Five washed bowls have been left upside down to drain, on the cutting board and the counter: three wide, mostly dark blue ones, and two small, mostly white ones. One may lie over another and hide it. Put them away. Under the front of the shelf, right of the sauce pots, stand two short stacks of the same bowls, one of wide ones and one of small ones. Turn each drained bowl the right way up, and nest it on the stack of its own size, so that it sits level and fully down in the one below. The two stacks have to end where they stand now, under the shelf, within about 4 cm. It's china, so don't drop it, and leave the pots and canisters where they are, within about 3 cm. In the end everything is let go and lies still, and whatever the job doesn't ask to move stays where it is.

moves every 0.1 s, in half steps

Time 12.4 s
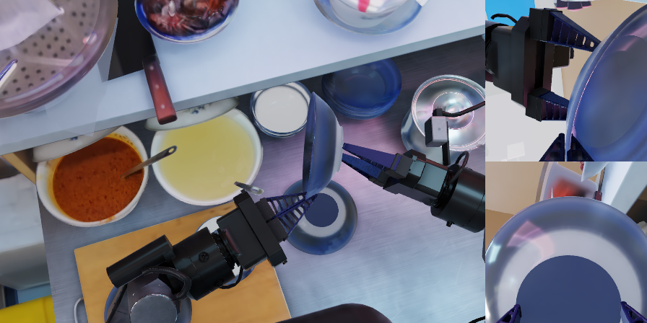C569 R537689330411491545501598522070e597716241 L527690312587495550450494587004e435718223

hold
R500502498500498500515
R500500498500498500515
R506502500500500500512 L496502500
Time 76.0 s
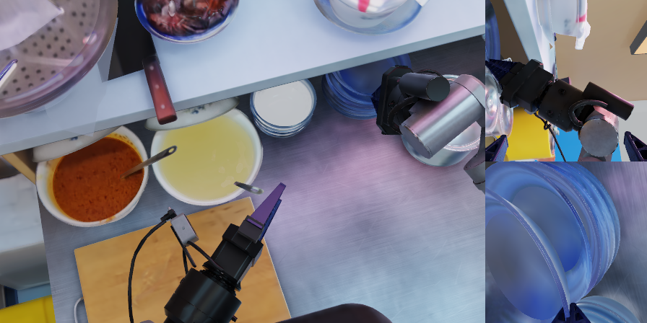C569 R566732376497583556492556417003e608683282 L513688313553496584500400495083e425715215

R505516518503502490498
R501514514503502490498
R497514510503502492498
R497510508502500494498
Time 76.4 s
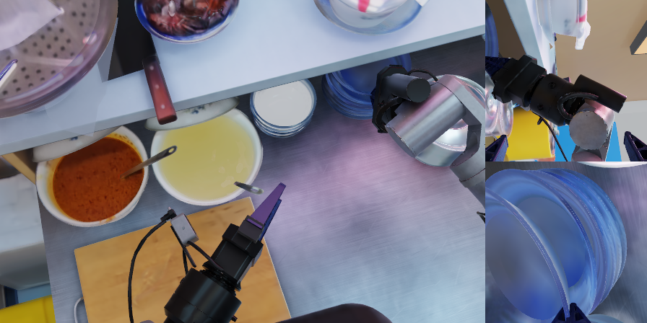C569 R566735378503582557494557418003e606684284 L513688313553496585500400495083e425715215

R500510506
R501508508
R500504506
R500504504
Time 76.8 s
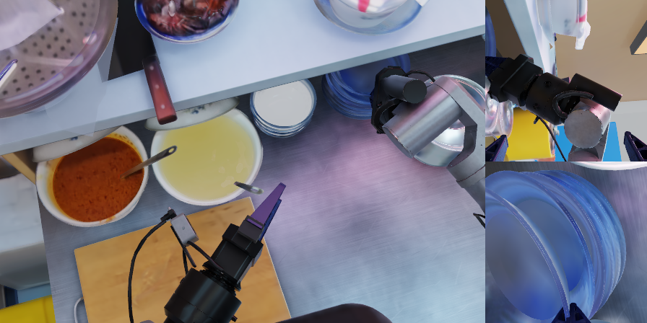C569 R566737378503582557495557418003e605685284 L513688313553496585500400495083e425715215

R500506504
R500506502
R500506502
R500506502
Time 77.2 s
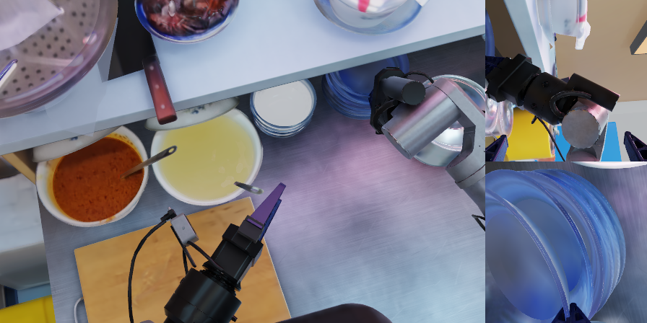C569 R566738378503582557495557418003e605685284 L513688313553496585500400495083e425715215

R500504502
hold
hold
hold
hold
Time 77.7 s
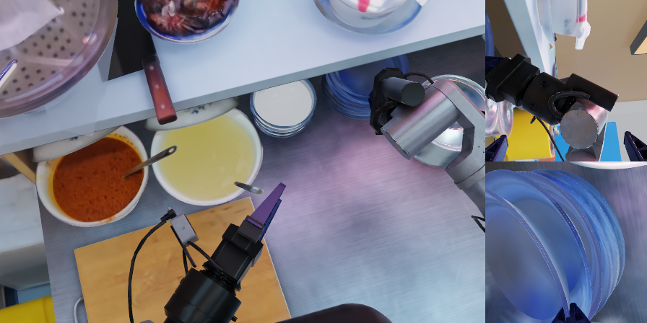C569 R566738378503582557495557418003e605686284 L513688313553496585500400495083e425715215

hold
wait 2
R502504500
R506508500
R506512500502500502498
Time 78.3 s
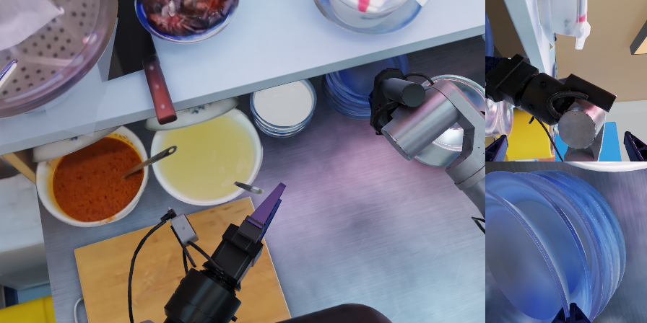C569 R567739379503582558495558419003e605686284 L513688313553496585500400495083e425715215

R504512500
R504508500502502502498
R502506502504500502498
R502508502
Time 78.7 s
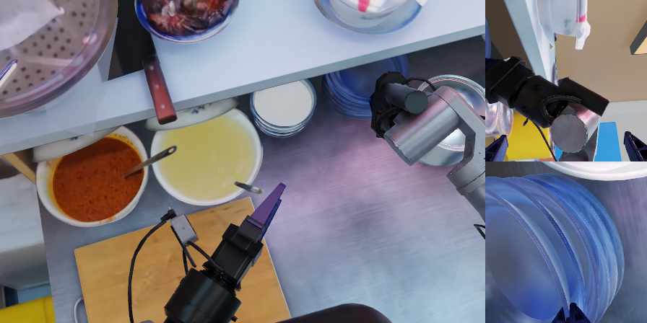C569 R567742379502581559494559420003e606687282 L513688313553496585500400495083e425715215

R500508500
R500500500500500500514
R500494500500502500511
R500494500500502500507
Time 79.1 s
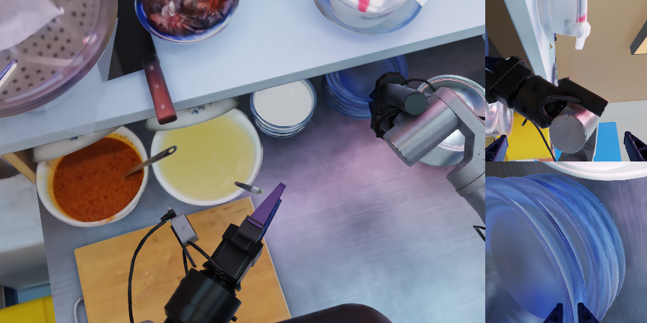C569 R567741379502580560494560420012e605688282 L513688313553496585500400495083e425715215

R500496496
R501490492
R503486488
R502470472
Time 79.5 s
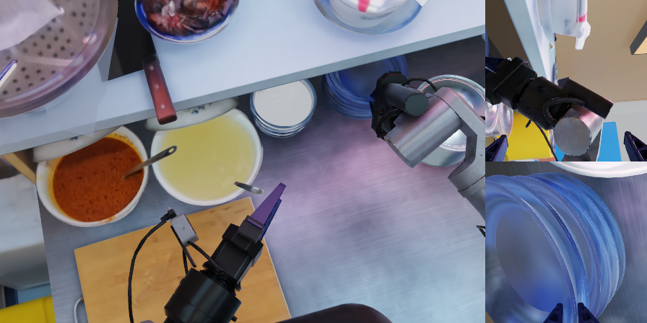C569 R567738377503580560494560420012e607687281 L513688313553496585500400495083e425715215

R499454458
R498448454
R496454450
R498462454
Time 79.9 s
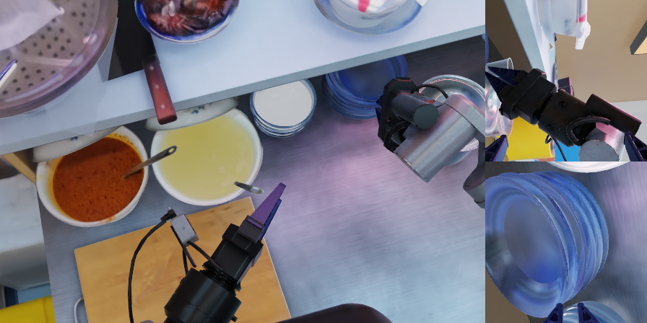C569 R567729369503580560493560420012e612684279 L513688313553496585500400495083e425715215

R497468460
R499476466
R498480470
R500484474
